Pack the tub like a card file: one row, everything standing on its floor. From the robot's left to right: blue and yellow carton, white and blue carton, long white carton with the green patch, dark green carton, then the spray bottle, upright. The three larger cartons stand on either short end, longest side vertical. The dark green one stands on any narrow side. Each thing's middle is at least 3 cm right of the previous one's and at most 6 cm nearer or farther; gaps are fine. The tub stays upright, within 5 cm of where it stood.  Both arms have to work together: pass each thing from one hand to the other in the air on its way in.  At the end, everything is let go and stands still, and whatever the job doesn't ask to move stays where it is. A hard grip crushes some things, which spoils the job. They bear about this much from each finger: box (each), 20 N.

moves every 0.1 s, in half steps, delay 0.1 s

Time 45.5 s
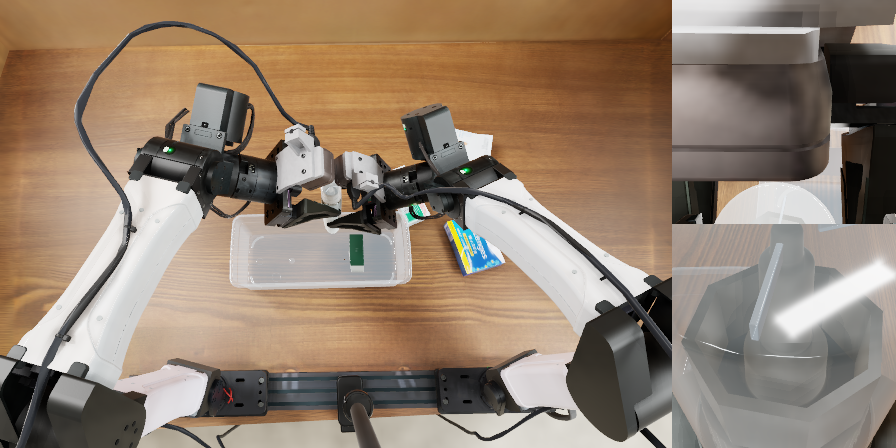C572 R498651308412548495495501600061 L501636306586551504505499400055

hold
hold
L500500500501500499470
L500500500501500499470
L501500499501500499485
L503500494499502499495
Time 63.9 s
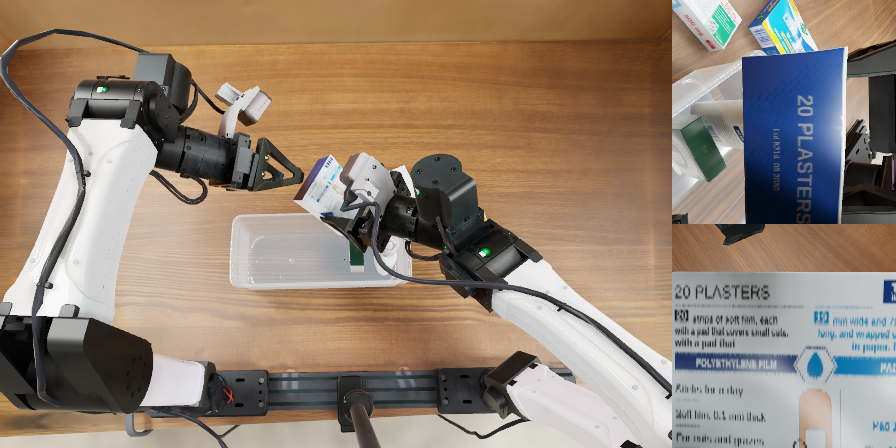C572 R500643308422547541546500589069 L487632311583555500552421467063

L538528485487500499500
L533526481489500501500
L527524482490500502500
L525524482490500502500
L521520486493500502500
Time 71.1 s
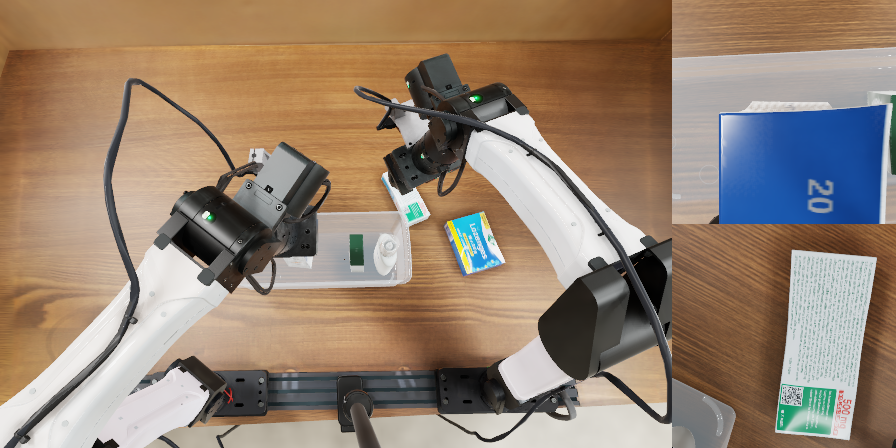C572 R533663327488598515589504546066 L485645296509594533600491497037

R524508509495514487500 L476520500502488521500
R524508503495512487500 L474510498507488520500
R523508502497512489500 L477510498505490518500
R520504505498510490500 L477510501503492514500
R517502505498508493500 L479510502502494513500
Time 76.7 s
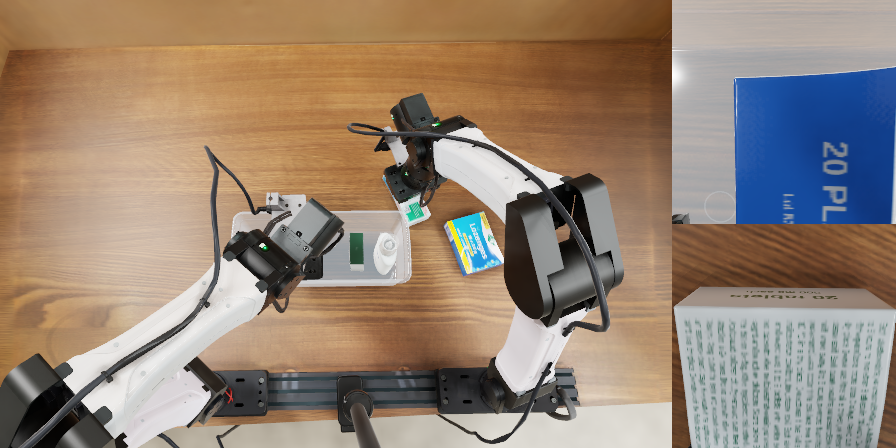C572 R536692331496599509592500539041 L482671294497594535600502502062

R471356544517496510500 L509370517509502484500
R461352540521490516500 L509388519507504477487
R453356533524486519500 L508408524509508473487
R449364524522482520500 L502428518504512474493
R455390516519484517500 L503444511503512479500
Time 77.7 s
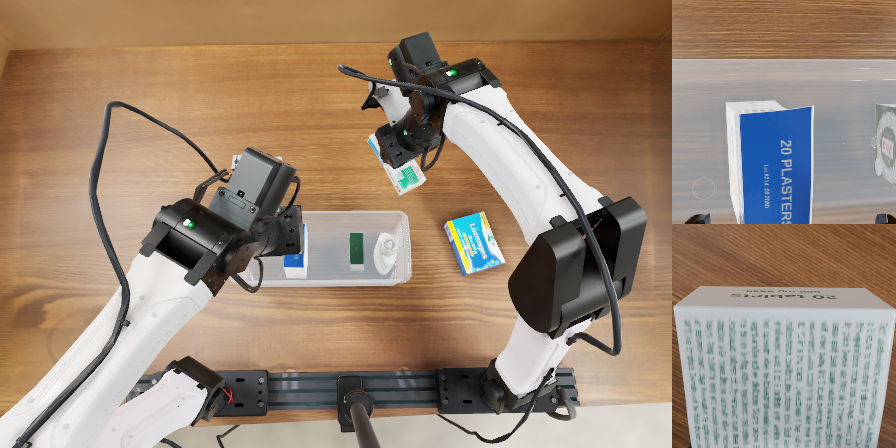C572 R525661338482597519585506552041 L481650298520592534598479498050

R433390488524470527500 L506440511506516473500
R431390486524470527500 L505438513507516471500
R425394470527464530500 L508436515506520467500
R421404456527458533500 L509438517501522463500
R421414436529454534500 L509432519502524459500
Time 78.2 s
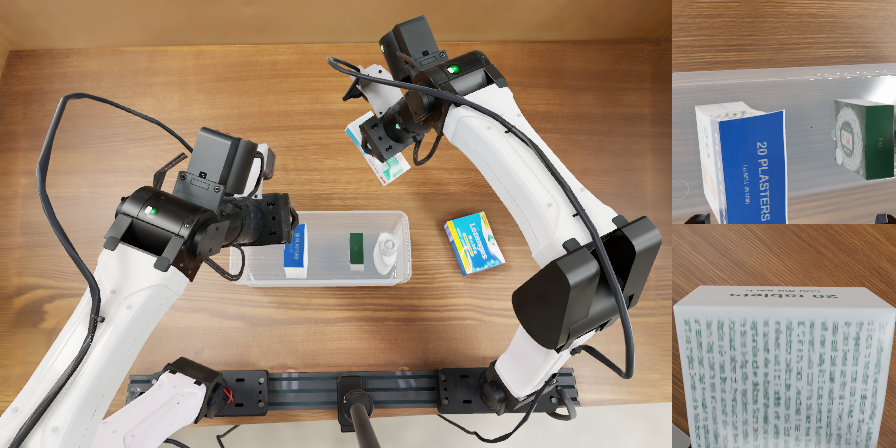C572 R514650337467591525575509566041 L480644301536588530593463495050

R426426424527452533500 L511432518504526457500
R435436417526452531500 L512426516505526456500
R441442411528452531500 L512422516506526454500
R452448407527454530500 L513426515509526457500
R462454411522458526500 L513434515510522463500
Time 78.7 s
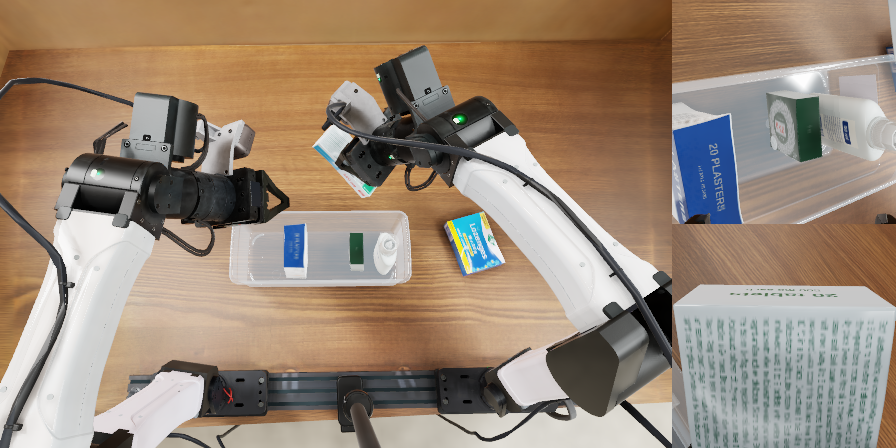C572 R503645324445579528554507584041 L478636304559578521581441491050

R471458422520462523500 L513440512511520467500
R476464446514472518500 L512450511513514477500
R479466451512476516500 L509456508512512481500
R479464454515478516500 L507458507510510483500
R481464450513478515500 L502460510509508484500
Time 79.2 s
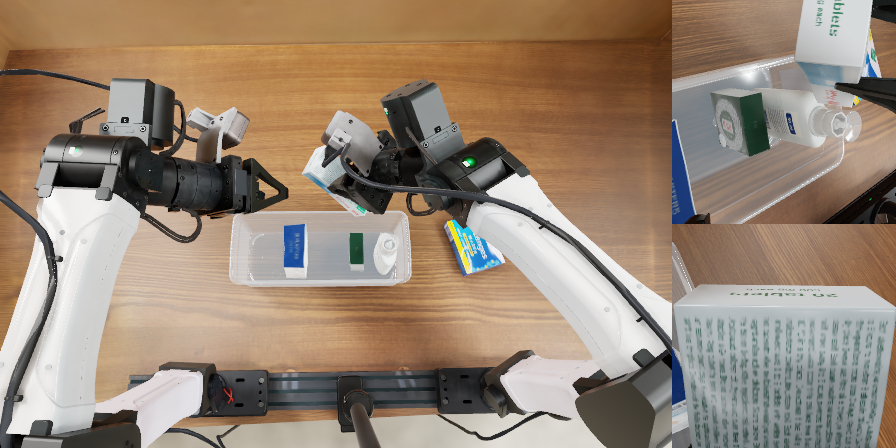C572 R501644316436572525541504591041 L479632304570569517571431486050

R482462454513480515500 L502464510509508487500
R483462463512482514500 L502464510509508487500
R484472467509484511500 L503470508509508490500
R486478471509486511500 L502476507507506490500
R489482471508486510500 L503480506507506490500
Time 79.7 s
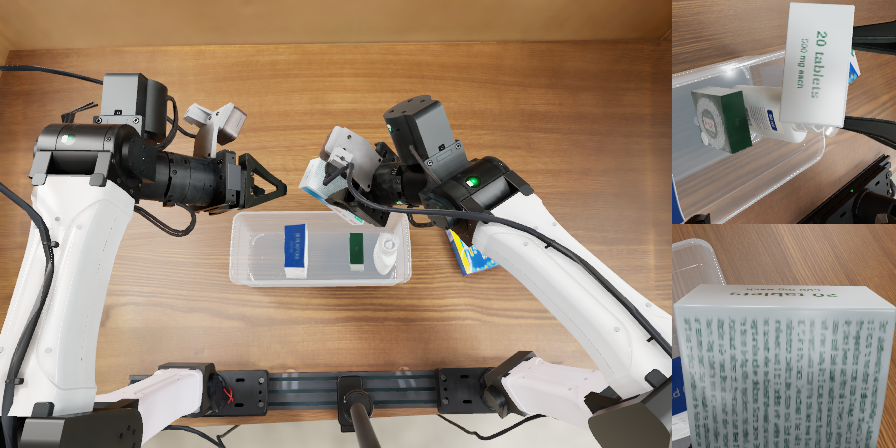C572 R500645312432569524535502594041 L480631305574566514568428485050

R489478474508488510500 L500480506507506493500
R489470476508490510500 L502480504507504493500
R489466479508490510500 L502478507508504494500
R489464479506490508500 L502476507508502494500
R488466481506490508500 L502478507508502494500
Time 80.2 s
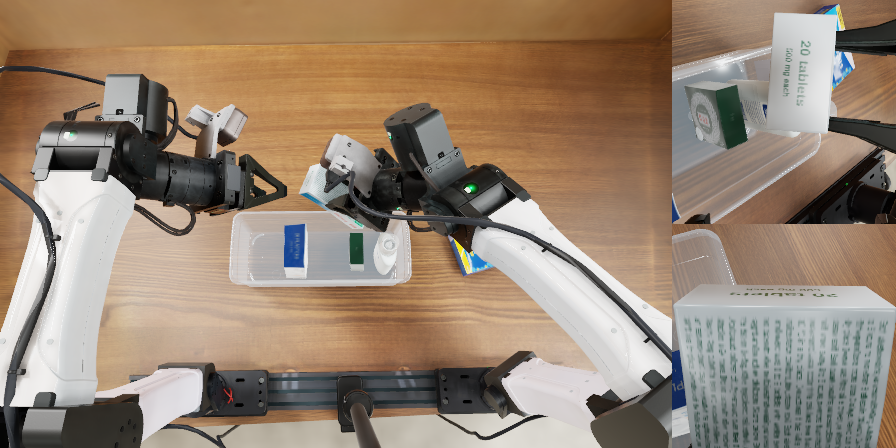C572 R500646311432569523534502594041 L480631304575565513566427485050

R488466481506492508500 L500478508508502494500
R491470483505494507500 L500480506507502495500
R495480490503496506500 L502486504506502497500
R497490497 L501494501
hold
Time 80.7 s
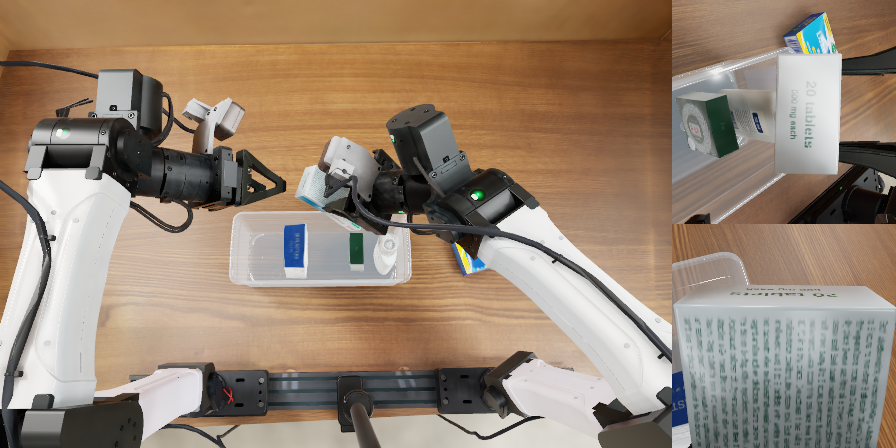C572 R498642309428566523530501595041 L480629305577563514564426482050

hold
hold
L510516501499500501500
L524532500496500502500
L544544502492500500500
L554552495486500501500
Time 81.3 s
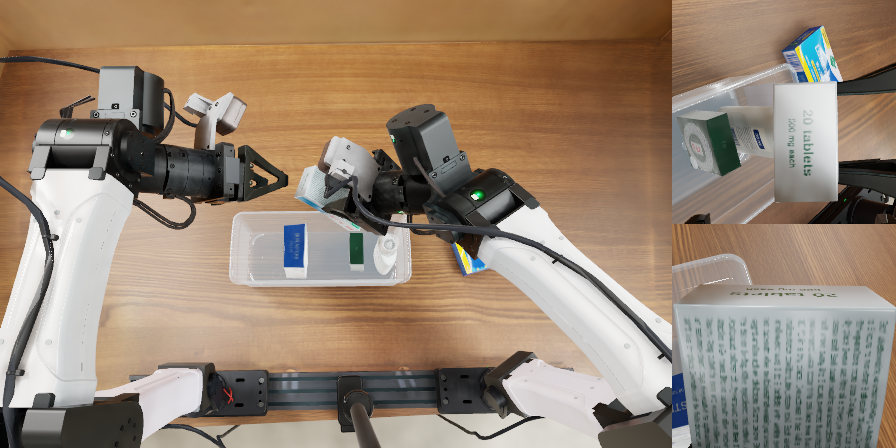C572 R498642308428566522530501595041 L483630308577561516563426478050

L546546494486498501500
L538546491485496502500
L531546490486494503500
L526544489486494503500
L521540489487494505500
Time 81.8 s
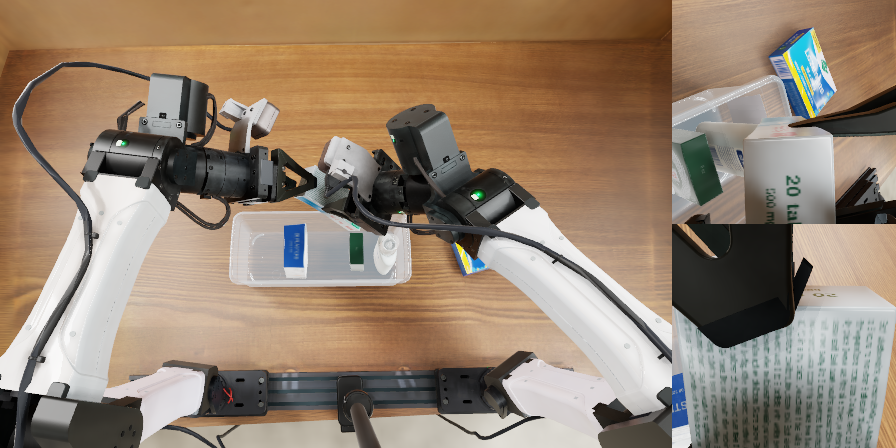C572 R498642308428566522530501595041 L491635309579560515562424478050

L516534488489496506500
L515526492492496506500
L515522495494496503500
L514520497494498503500
L514520494494498503500
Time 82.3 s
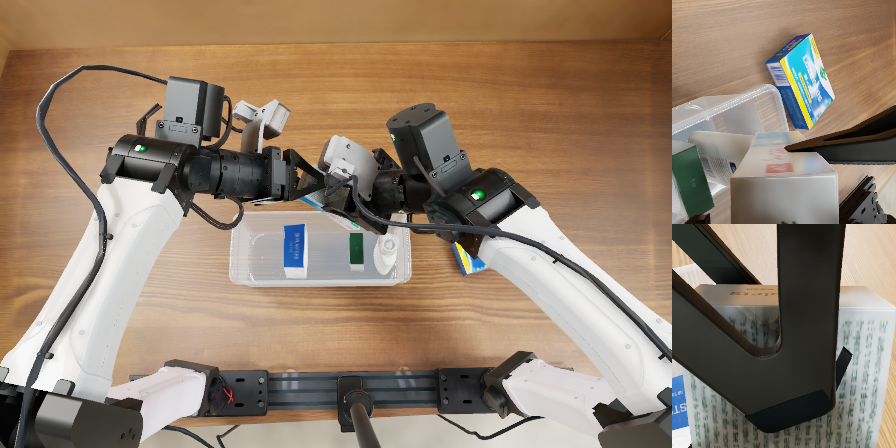C572 R498641309428565523530500595041 L494636310579560516561424479050

L510520492494498503500
L507522493493498505500
L504524490493498505500
L504524490493498505500
L504524490493498505500
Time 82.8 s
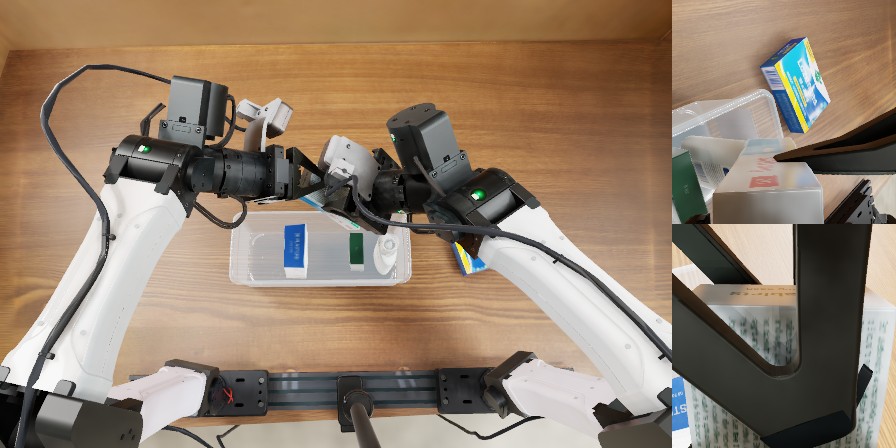C572 R498641309428565523530500595041 L495635311579559516561424479050

L504524490493498505500
L501518493493498505500
L498510496
L500506497
L500504497
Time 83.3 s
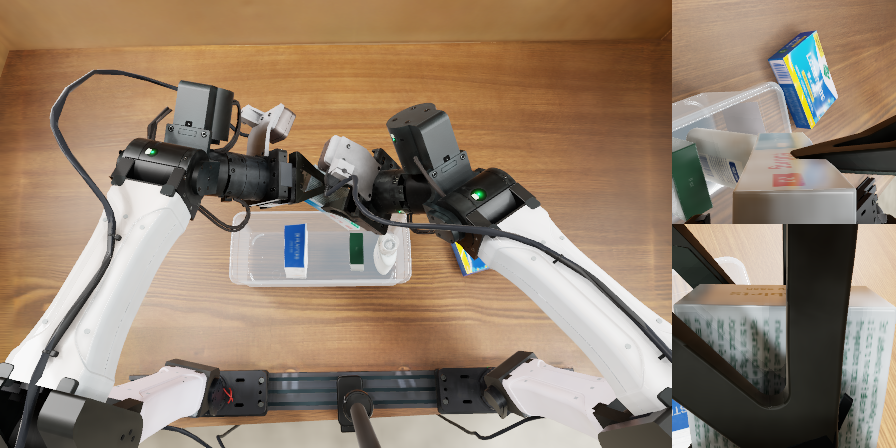C572 R498641309428565523530500595041 L495638310578561515563424482050

hold
hold
hold
L501498499501500499471
L500498500501500499471
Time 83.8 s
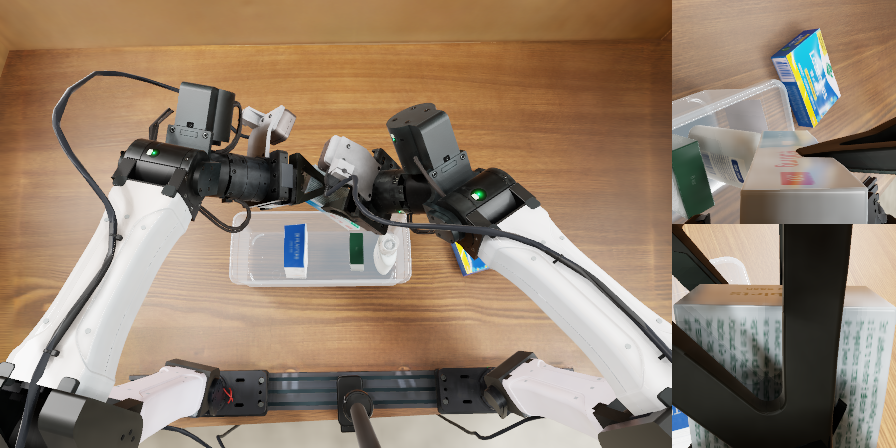C572 R498641309428565523530500595041 L495639309578561514563424482035

L500498500501500499487
hold
hold
hold
hold
hold
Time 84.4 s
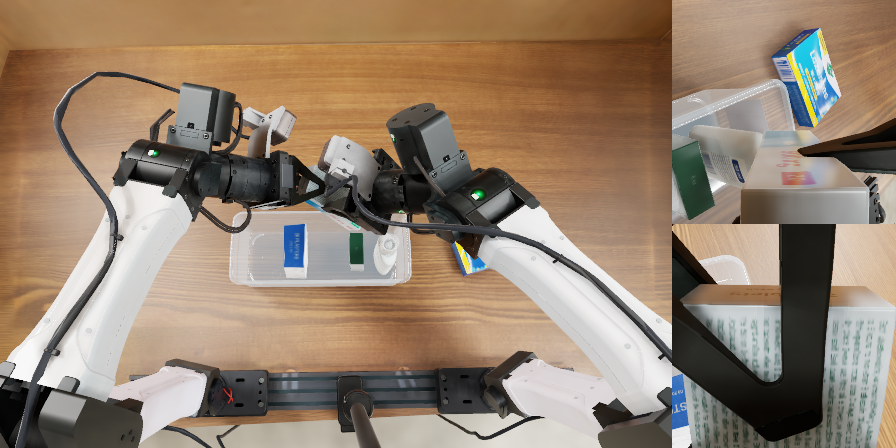C572 R498641309428566523530500595041 L495639309578561515563424482024

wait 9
R500502500500500500525
R500502500500500500525
R500502500500500500512
hold
R514480499503500500500
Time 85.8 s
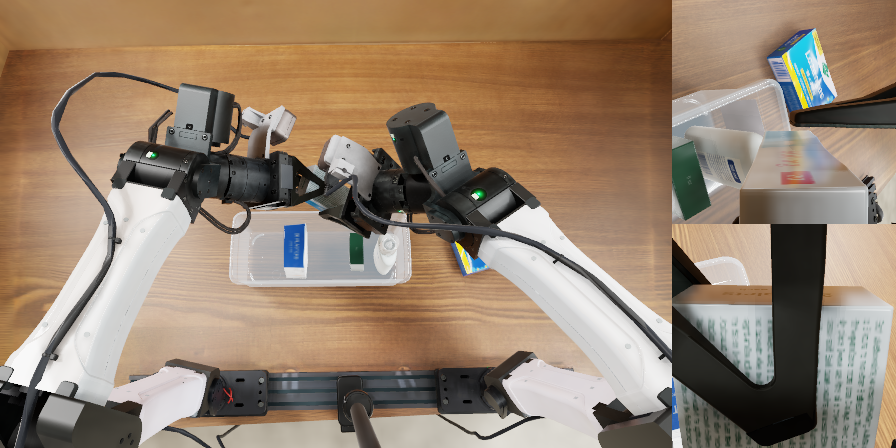C572 R498641309428565523530500595065 L495638309578560515562424481024

R527458500504500501500
R549446493504504501500 L500492500503500506500
R569440487506508503500 L501480499509498508500
R570442480504508504500 L500472500512496511500
R567472480501514501531 L501472499514492518500
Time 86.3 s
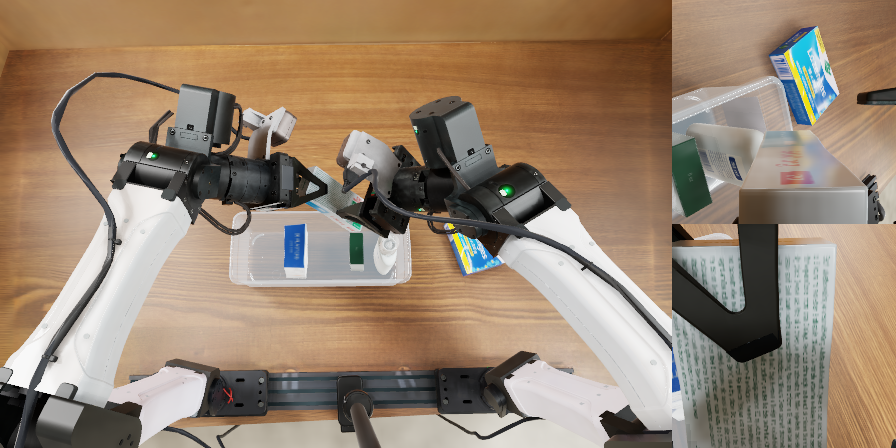C572 R508636307431568525535501594065 L496637308577562515564425480024

R564506480496520496531 L501480499511490524500
R568536476490524491515 L500488500510488528500
R580554475484532488500 L497494503509484532500
R587556479482538487500 L496496502510482536500
R583548481485538487500 L494494503512480535500
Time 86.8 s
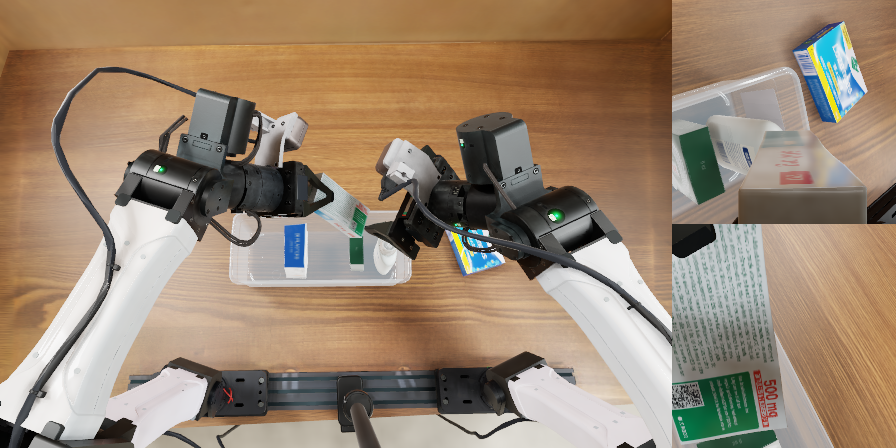C572 R521640304438572532548503588095 L498637305566572519575437480024

R581544482487538488500 L492498506512480538500
R587548482485540487500 L490504508509478541500
R583548481485538487500 L491506510508480539500
R583548481485540487500 L491504513510478539500
R587548479485540487500 L491504513510478542500
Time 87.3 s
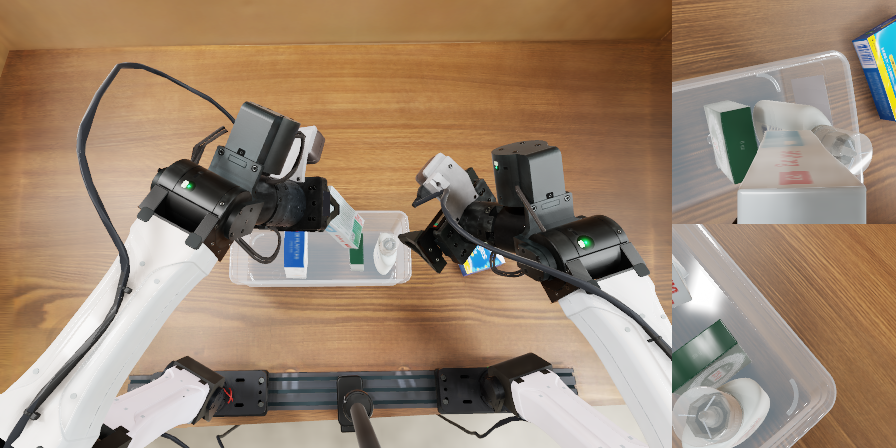C572 R535647302451578539566504575095 L499639301548584525588455484024

R582546478485538489500 L491506513510478539500
R582548478487538488500 L489504515512478540500
R584550476487540488500 L488502513513476542500
R578548476487538488500 L491500513513478539500
R581546476487538488500 L491500516515478538500
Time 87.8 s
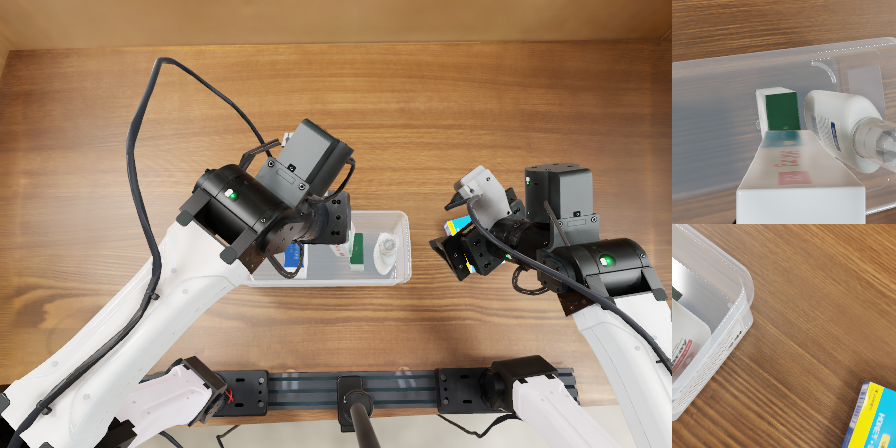C572 R551654299467584543582503557095 L500641297526592528596476489024

R580546478487538488500 L491498516515478538500
R577546478487536488500 L492498515516480536500
R553534481490526491500 L492494520515482525500
R544532478488522492500 L491492522515484522500
R537534477488520495500 L491490519514486521500
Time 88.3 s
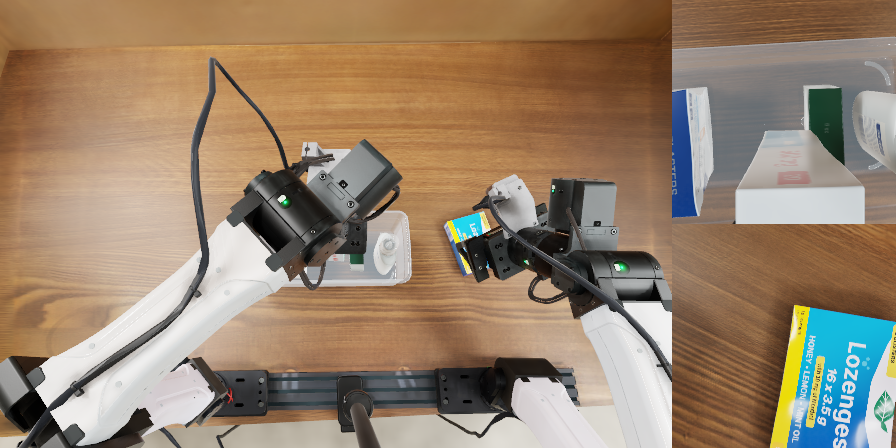C572 R563659298480588544591500542095 L500642296508594532600493496024

R538536476486520495500 L494494516512490519500
R533534476487516496500 L496494516512490519500
R529530477487514496500 L495494517511492518500
R523532478487512496500 L498492517511492515500
R520528478490512496500 L494496516511492515500
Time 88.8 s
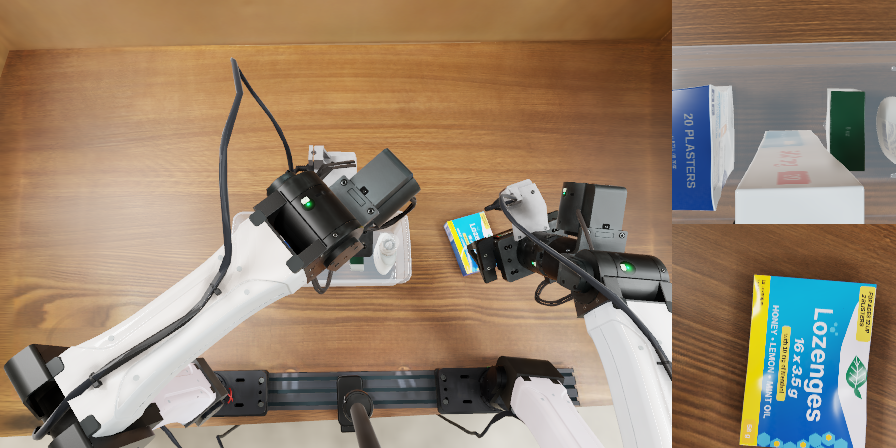C572 R568662297485590542594500534095 L500643295499594533600501499024

R520526478491510498500 L494502513509492517500
R519522479494512497500 L492506512508494518500
R517518481494510497500 L494506513508494518500
R512516481496508499500 L495500514509496514500
R509512484497506497500 L495496514509496511500
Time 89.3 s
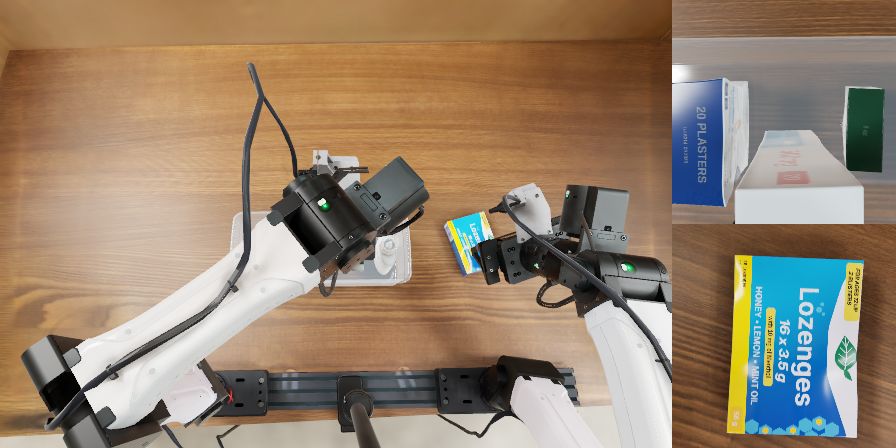C572 R570664296487590541595500531095 L500644294493594533600507501024

R506512484496506499500 L494494516509496508500
R506512484496506499500 L495494514508498510500
R506512484496506499500 L495494514508498510500
R506510487 L498494514507498507500
R505508491 L499496510506498505500
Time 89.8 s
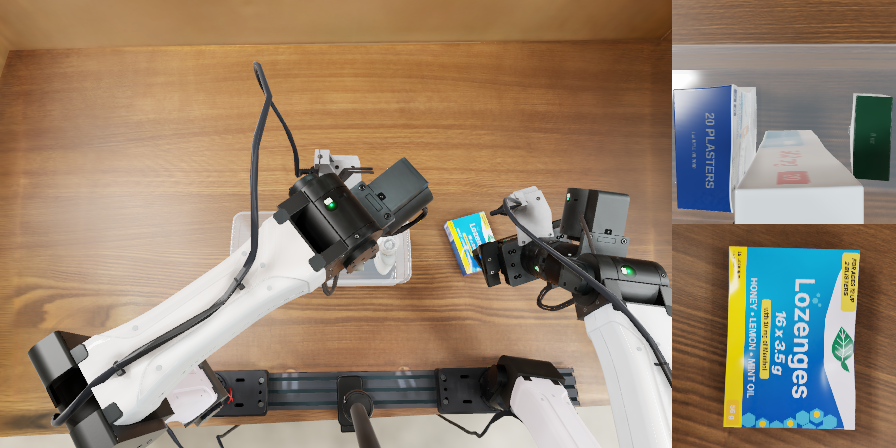C572 R571665295488591540596500529095 L499644296490593535600510502024

R503504494 L499496507
R500502497
hold
hold
hold
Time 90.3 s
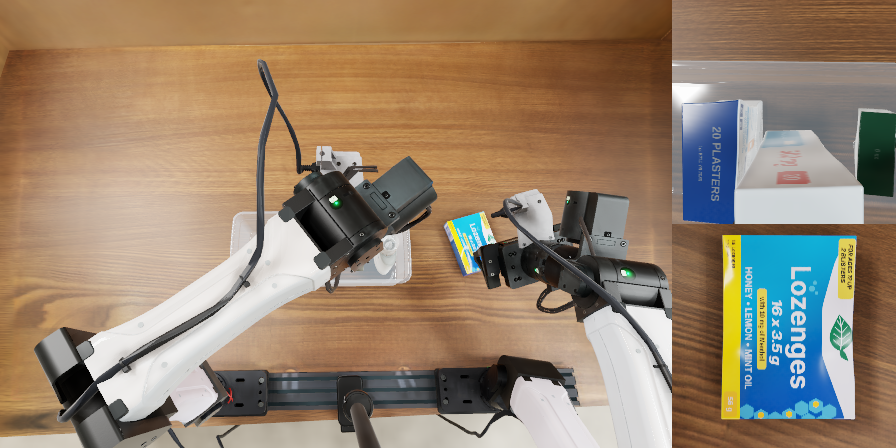C572 R571665294489591539596500528095 L499643297489592537599511503024

R496516507499498501500 L496518496499502499500
R494532516497496500500 L493536493
R491556527 L490566491
R490570532 L487582488496504502500
R490558520 L487562488
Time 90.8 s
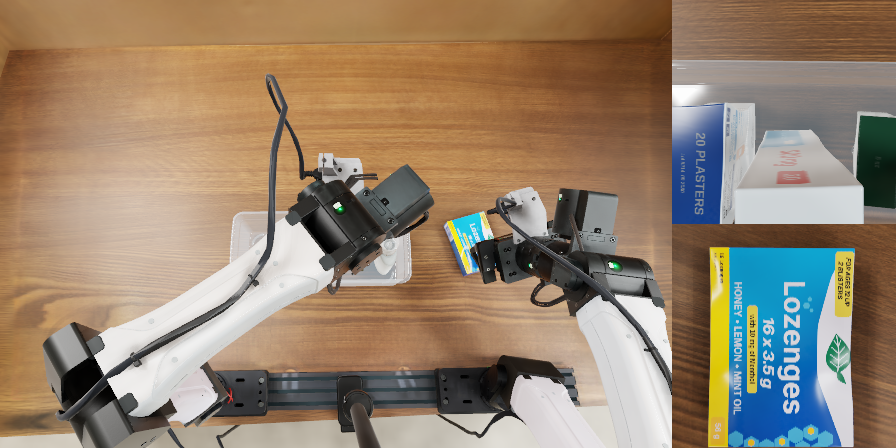C572 R571672299489591540596499528095 L500652297489592538599511503024

R490556517 L485564487497504503500
R490554523497500500500 L488566489496504502500
R490558520 L484572488494504503500
R491550510 L485558489495504506500
R493542505 L487552488493504505500
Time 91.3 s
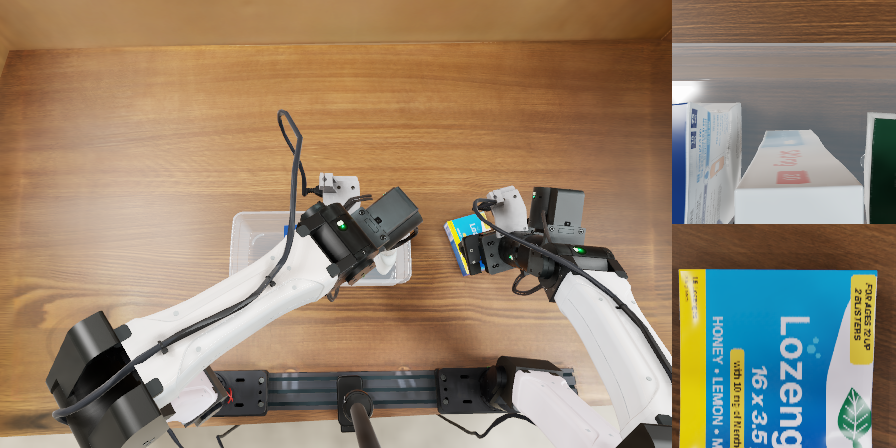C572 R570683303489592539596500527095 L499664297489592537599511502024

R494536503 L488550489494502503500
R494534500 L487552488493502505500
R494530500 L485550487493502505500
R494526500 L487544488493502505500
R494524500 L487540488493502505500
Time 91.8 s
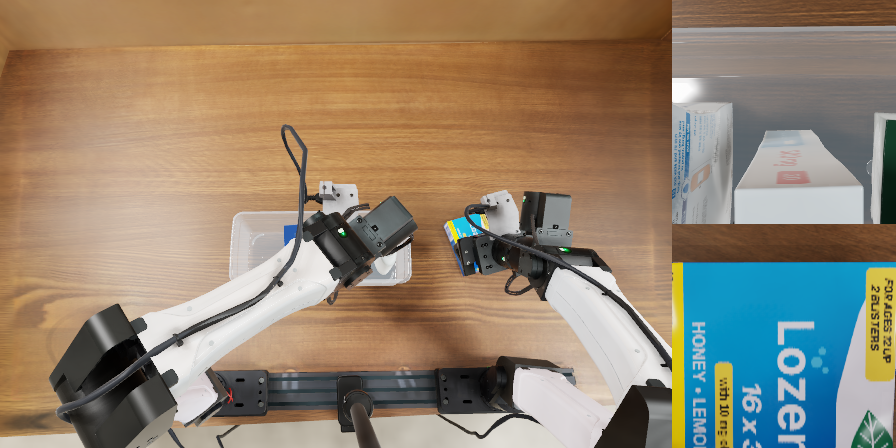C572 R570689303489592539596500527095 L499669297489592538599511502024

R494522503500498500500 L493536493494502503500
R496520504 L496532496497502500500
R496518504500498500500 L497530497
R496514502 L493526493
R494510500 L490524491494504503500
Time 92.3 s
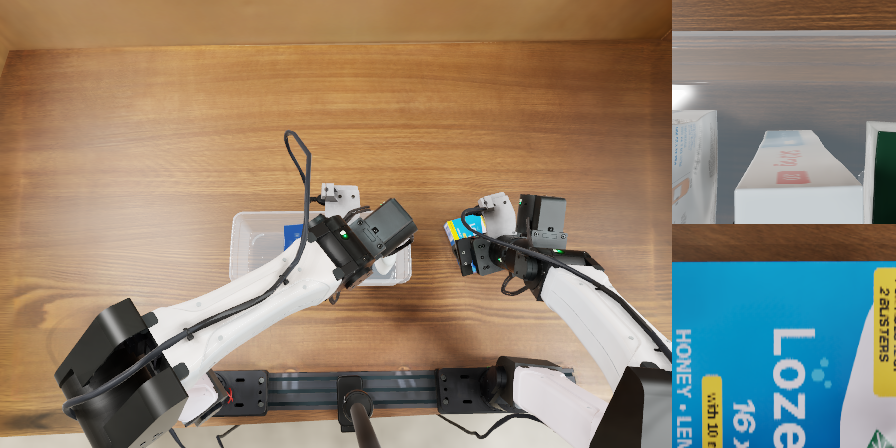C572 R570691304489591540596500527095 L500672298490592539600510502024

R496508502 L488522489494504503500
R494506503 L488520489494504503500
R496506502 L488520489494502503500
R496506502 L488520489494502503500
R496504502 L491514492
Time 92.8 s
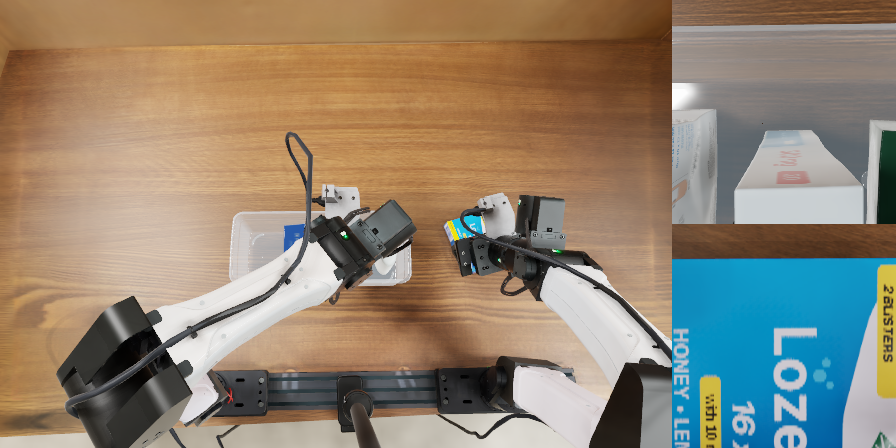C572 R570692304489591539596500527095 L500674297490592538599511501024

R496502502 L497508494
L497504497
L499504499
L497504497
L497504497
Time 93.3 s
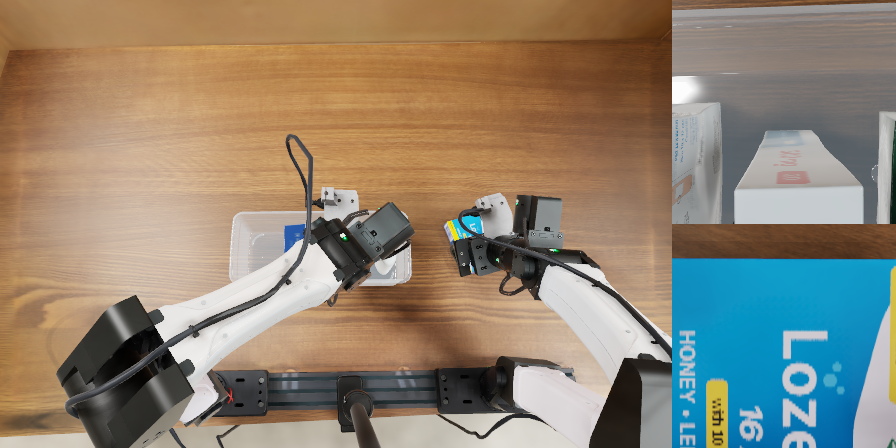C572 R569692304489592539596500528095 L499674297490592537599511500024

L497504497
L497502497
L497502497
L497502500
L496502499
L499502499
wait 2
R500500500503500500474 L499502499500500500526
R500500500503500500474 L499502499500500500526
R500500497500500500487 L503496503503500500514
R500502494 L507490507
R500502494 L513460512507500495500
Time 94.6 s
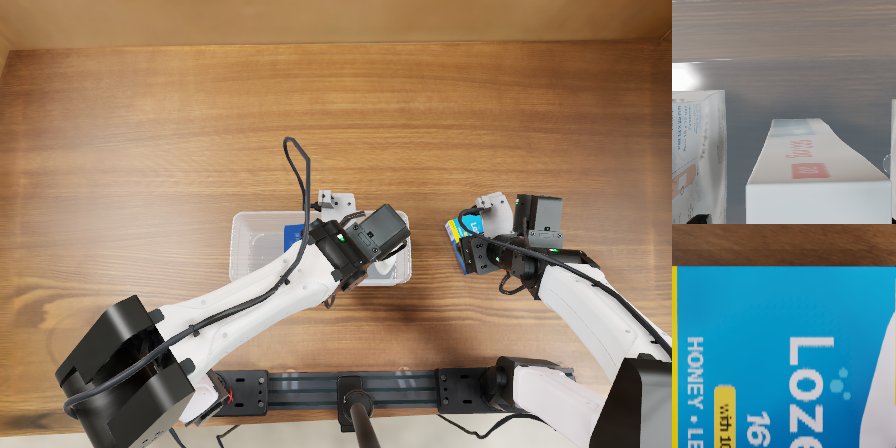C572 R570692304489591540596500528071 L498676295489593535599511500049

R500502494 L521432516511500491500
R498502496 L526426519512500490500
R500468508506498503500 L526400516512500487500
R502436518514496505500 L523378507508500488500
R495394523522488509500 L513368515507506474500
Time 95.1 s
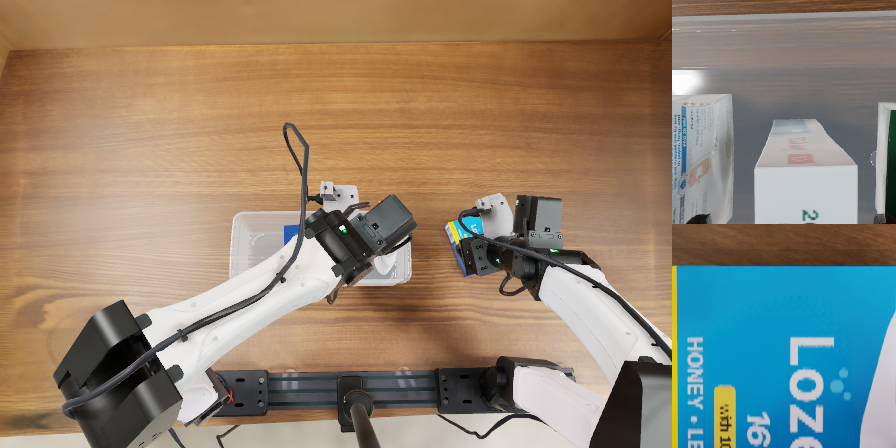C572 R569691302489592537596501528071 L499665296488593534599513500049

R487362535530480511500 L503370524507510460500
R471364535532474513500 L488408516501516460500
R458378532530472514500 L486438509497520468500
R449392524525472514500 L492466500494524471500
R454412521520476513500 L497480497493522478500
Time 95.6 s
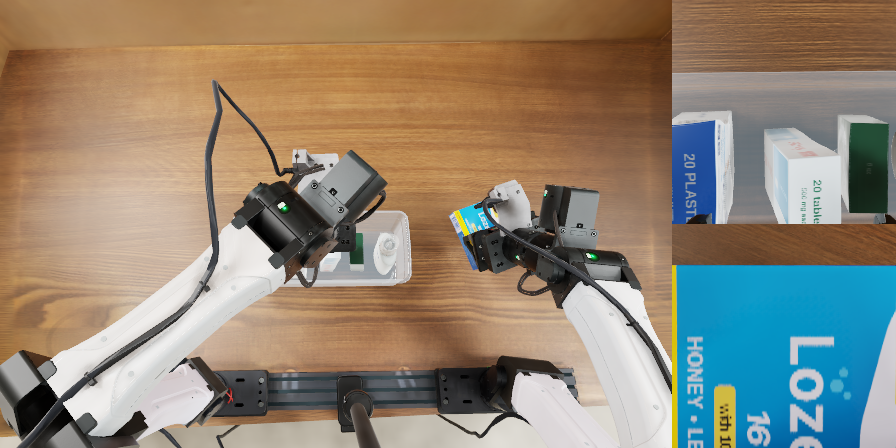C572 R566671303479587546593503537071 L496650300509593535600491497049

R447414519522476512500 L494480495495522476500
R439414517520476513500 L494474497494522473500
R430406515523476516500 L492468500496522469500
R444416517520482513500 L497470497499520475500
R440420513521482516500 L501464499500522473500
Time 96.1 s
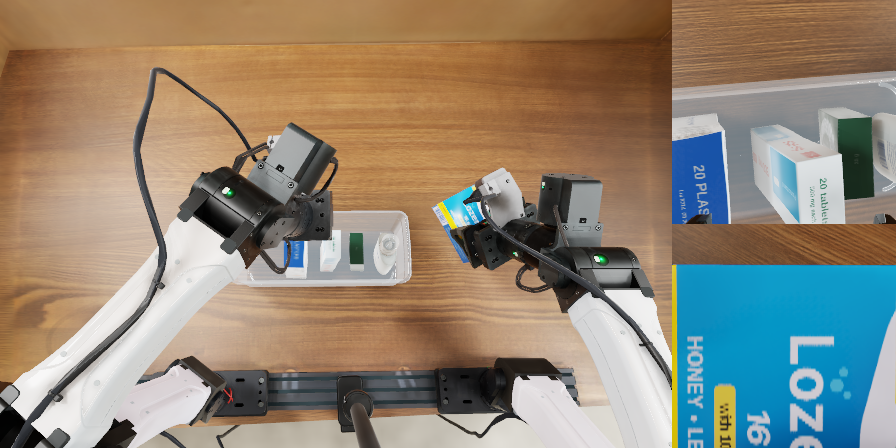C572 R556660305468581550586503551071 L492647302525592529597477492049

R431420513519480517500 L500458500501524472500
R421412512522478520500 L497446506503524467500
R437420513519484517500 L503446503504522471500
R433428515518482519500 L506446505504522469500
R421434515519480520500 L503448508503524467500
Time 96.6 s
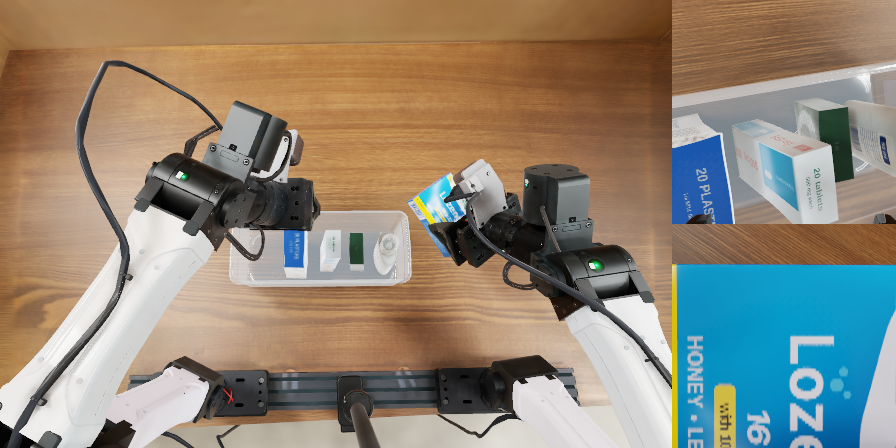C572 R544652305457575551579504561071 L489644304540589523592463486049

R407436516518474522500 L498452511500524465500
R403452509515472522500 L499450513500526462500
R401466505512472522500 L501448514502528459500
R409476499511474521500 L502444513505528459500
R411486494508474518500 L502442513508528459500
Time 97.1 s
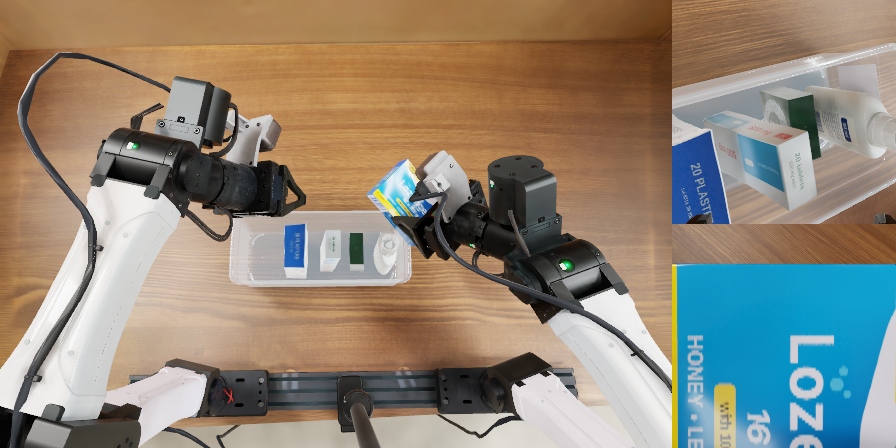C572 R525644307441562551566502575071 L483639306558581514582445484049

R415494496506474517500 L501442514507526460500
R420496495508476515500 L502444515508524461500
R445498496503482511500 L508452515513520468500
R454500494502484510500 L508454512514518472500
R456498498502486510500 L506456511512516475500
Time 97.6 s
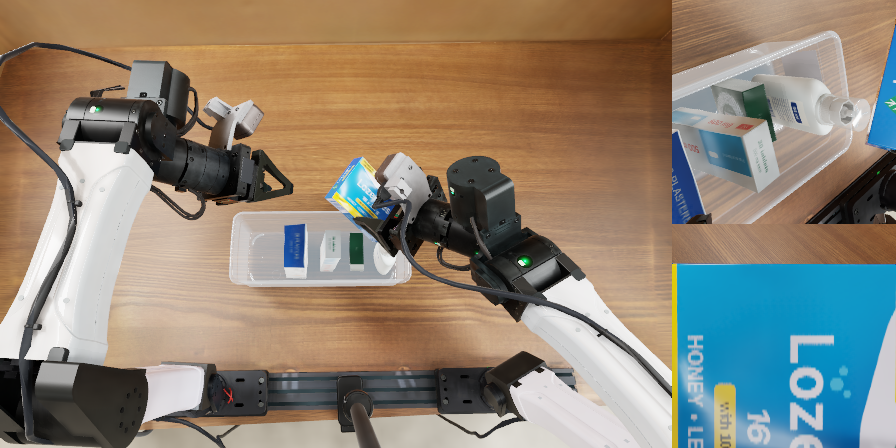C572 R512644308430554547556501583071 L481635307572569505569430479049

R455496496503486511500 L503460514512512478500
R462498495502486510500 L503464514513512480500
R467498494500488508500 L503466511512510481500
R474498496500490506500 L505468510512508484500
R476498497500490506500 L506474508509508487500
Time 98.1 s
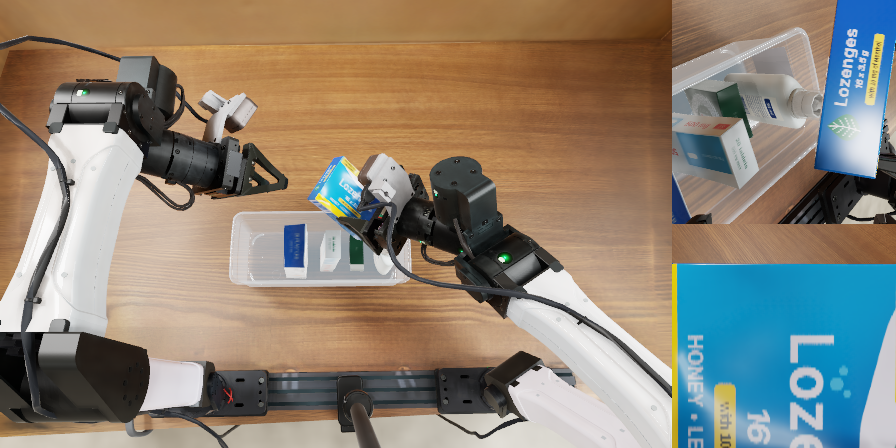C572 R506644308425550544551500586071 L480633309577563502562425476049

R477498498500492506500 L506478505506508487500
R474498498503492506500 L505482507504508487500
R474498498503490506500 L502484507505506488500
R482498499500492503500 L503482508508504488500
R487498499497494503500 L506478508509504490500
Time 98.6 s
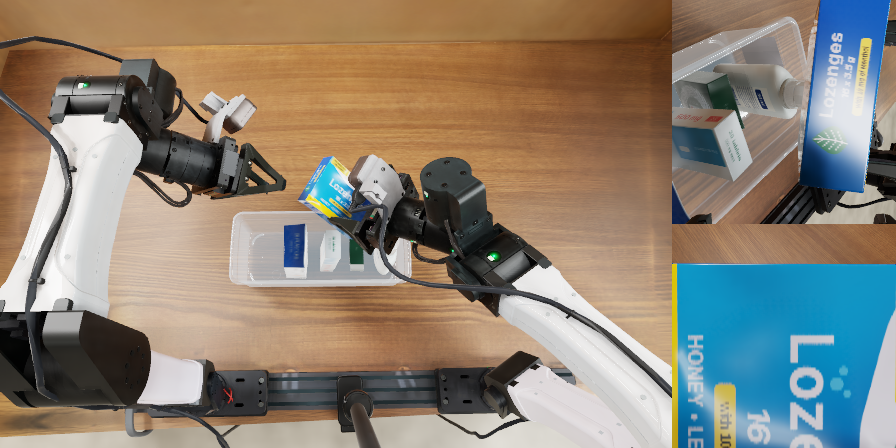C572 R503644308424548543549499587071 L479633308579561498559423476049

R489494498500494503500 L507478507508504491500
R489492498500494503500 L507478507508502491500
R489492498500494503500 L506478508508502491500
R490492499502496504500 L506478508508502491500
R492490500502496504500 L505482507508502494500
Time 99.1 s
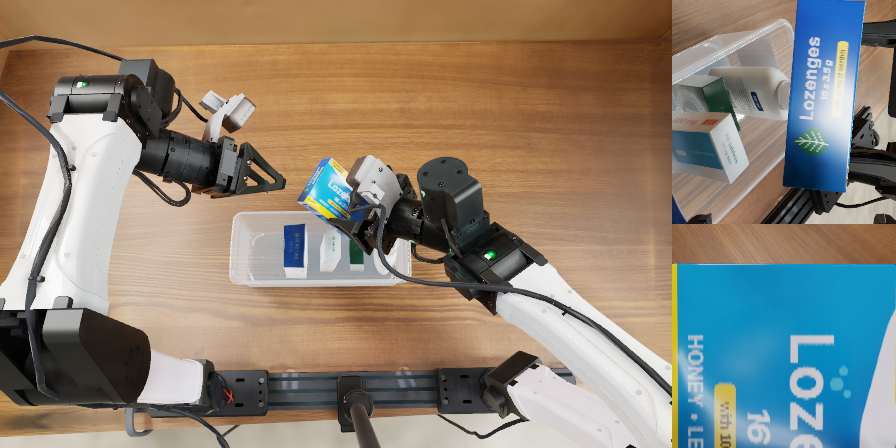C572 R502645308423549542548500588071 L480632309581559498557422474049

R494488500 L504488504
R497492500 L501494501
R497492503
R497492503
R499492504
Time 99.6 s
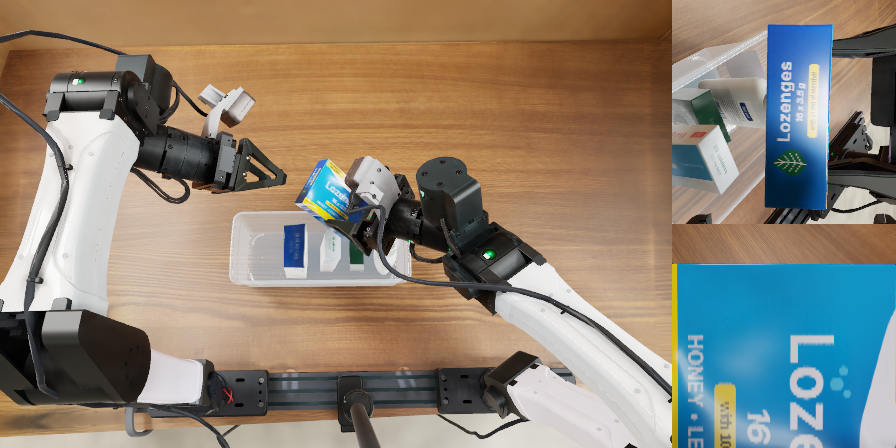C572 R502645307422547541546500589071 L480630309582557499555421472049

R499492504
R500492503
R500494503
R500496503
hold
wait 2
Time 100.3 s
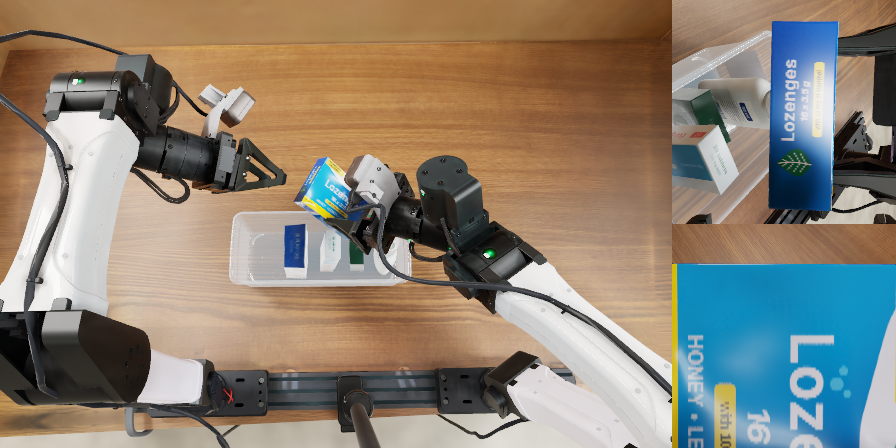C572 R501644308422547541546500589071 L480630309582557499555421472049

hold
L514508494499500499500
L528514490500502497500
L549526488497502494500
L563528481494502492500
L557520479491502492500
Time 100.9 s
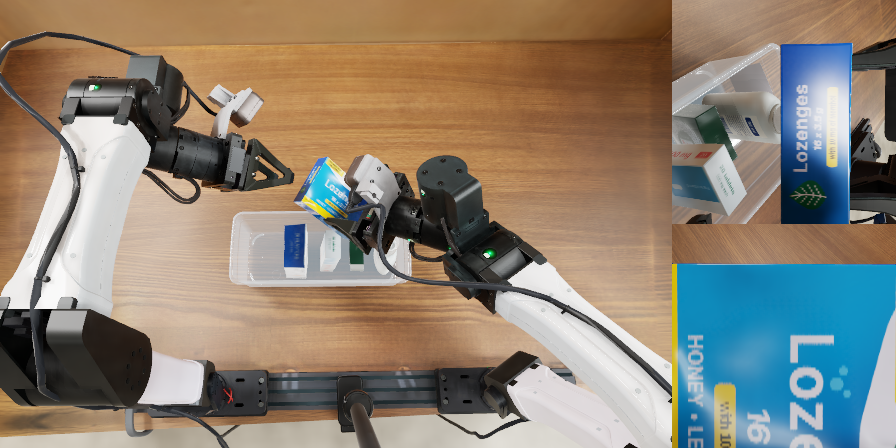C572 R501644308422547541546500589071 L485634311582557500554422468049

L547516478490498493500
L539518481491498498500
L533518479490498499500
L527516479492498500500
L523516480492498500500
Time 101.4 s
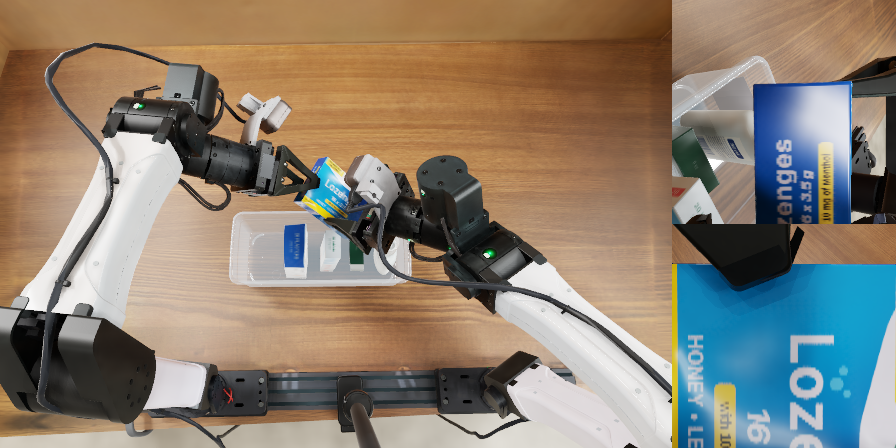C572 R501644308422547541546500589071 L492638311584555500552420470049

L516510479494500500500
L515508484
L515508489
L518508492497500500500
L518510492
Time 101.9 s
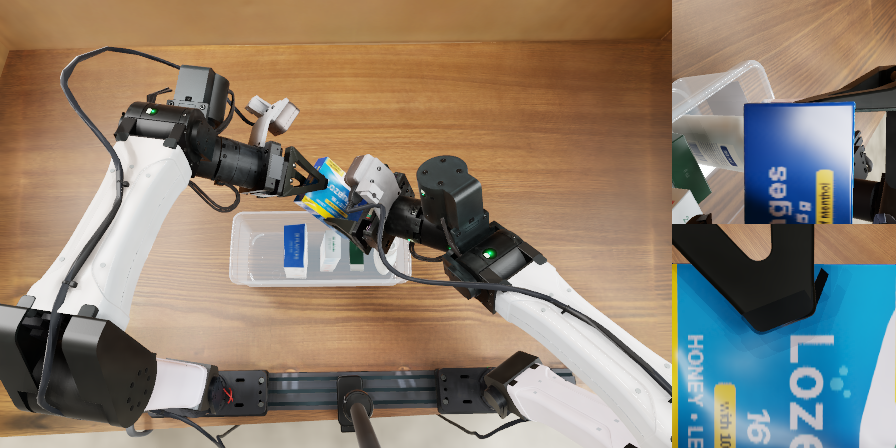C572 R501644308422547541546500589071 L495638311584554500552420470049

L514510491
L511512488
L508512488
L508512488
L506512487
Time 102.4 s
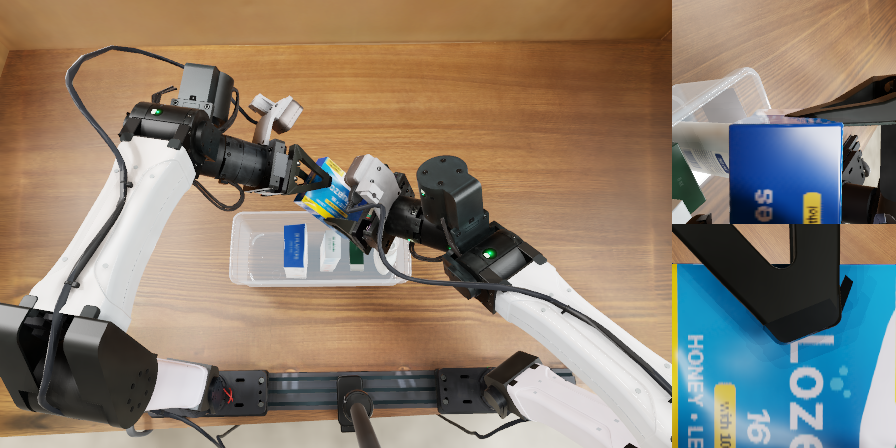C572 R501644308422547541546500589071 L496638312584554500552420471049

L506512487
L505512488
L501506493
L498500496
hold
